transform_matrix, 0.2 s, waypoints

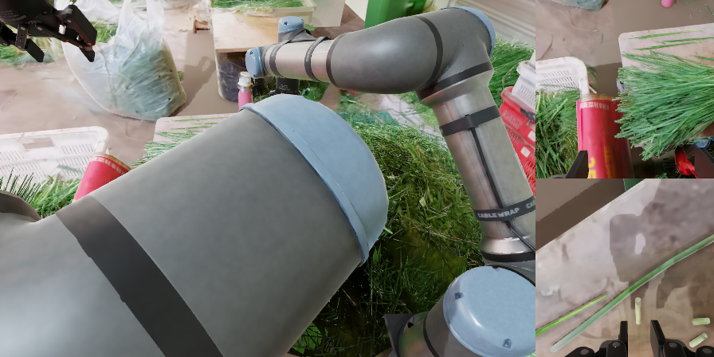R 765 -58 39, 0 0 -100, -42 -91 0, 23. L 375 374 418, 47 1 -88, 1 -100 0, 88. Camera -188 23 658, 72 -1 -69, -1 -100 0
right matrix: 0.907 -0.422 -0.001 0.765 -0.422 -0.907 0.003 -0.058 -0.002 -0.002 -1.000 0.039; gripper: 0.023
left matrix: 0.883 0.008 0.470 0.375 0.006 -1.000 0.006 0.374 0.470 -0.003 -0.883 0.418; gripper: 0.088

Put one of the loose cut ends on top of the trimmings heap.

right matrix: 0.907 -0.421 -0.001 0.769 -0.421 -0.907 0.002 -0.062 -0.002 -0.002 -1.000 0.038; gripper: 0.022
